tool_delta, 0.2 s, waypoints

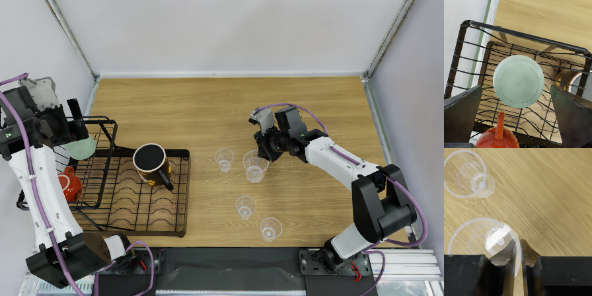R 107 868 494, -55 73 40, 65 8 75, 7. L -425 671 448, -17 70 69, 97 -1 26, 86. Camera 969, -2 86 51, 100 2 0

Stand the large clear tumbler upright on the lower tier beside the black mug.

R544451417499506499493 L517500442500516500501
